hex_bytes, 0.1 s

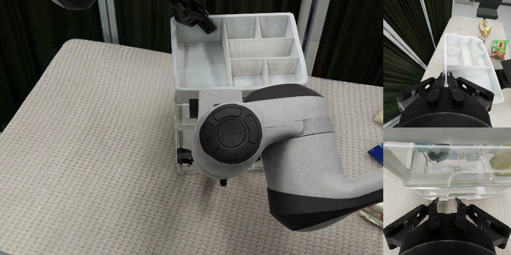R 45 707 567, 0 83 55, 100 -2 3, 43. L 27 537 737, 61 79 3, 5 1 -100, 5. Camera 769, 0 74 67, 100 0 0

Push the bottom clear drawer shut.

7FF7FC8047F47F47FA7F58007FB800800800800FF6
